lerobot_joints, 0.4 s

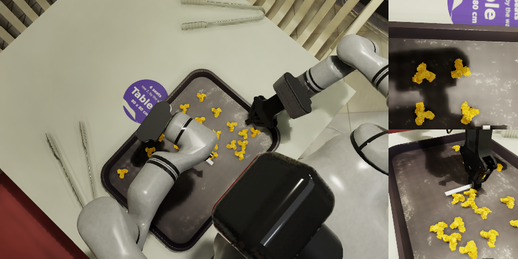R joints -22 109 -89 -81 -105 -72 73, 170 -200 14, 26 62 -74, 92 -38 0, 0. L joints -72 -125 147 59 123 68 -267, 237 -49 14, 1 -6 -100, 2 -100 6, 8. Camera 142 55 1017, 12 -14 -98, -75 -66 0
{"right_j1.pos": -21.9, "right_j2.pos": 108.7, "right_j3.pos": -89.4, "right_j4.pos": -80.8, "right_j5.pos": -104.6, "right_j6.pos": -72.0, "right_j7.pos": 72.8, "right_grip.pos": 0, "left_j1.pos": -72.2, "left_j2.pos": -124.9, "left_j3.pos": 146.5, "left_j4.pos": 59.3, "left_j5.pos": 122.7, "left_j6.pos": 67.9, "left_j7.pos": -266.7, "left_grip.pos": 12}

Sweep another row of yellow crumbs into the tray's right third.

{"right_j1.pos": -21.6, "right_j2.pos": 108.6, "right_j3.pos": -89.3, "right_j4.pos": -80.2, "right_j5.pos": -104.4, "right_j6.pos": -71.9, "right_j7.pos": 72.6, "right_grip.pos": 0, "left_j1.pos": -77.2, "left_j2.pos": -128.6, "left_j3.pos": 146.0, "left_j4.pos": 53.3, "left_j5.pos": 120.2, "left_j6.pos": 63.9, "left_j7.pos": -266.3, "left_grip.pos": 0}
